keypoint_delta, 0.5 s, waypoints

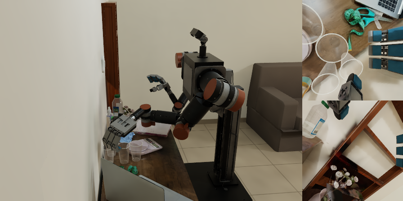R 0 713 2267, -91 40 -10, 12 3 -99, 141, tips -102 -34 150, -164 -201 127, -135 -219 125, -105 -237 123. L -229 773 1438, -20 95 24, -6 23 -97, 31, tips -101 66 136, -96 110 133, -69 124 130, -40 134 122. Camera 936, 0 34 94, 100 0 0

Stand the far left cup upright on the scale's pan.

Rt500500500 L485577483495499521485483525t500500500i500500500m500500500r500500500
